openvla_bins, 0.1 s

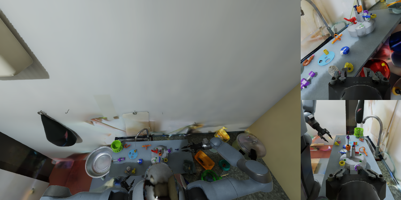R 299 463 1071, -86 35 37, 1 -72 70, 20. L -165 703 1039, 43 -11 89, 67 71 -23, 47. Camera 1313, -1 -70 -72

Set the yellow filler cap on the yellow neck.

128 128 128 128 128 128 49 126 128 128 124 125 114 120
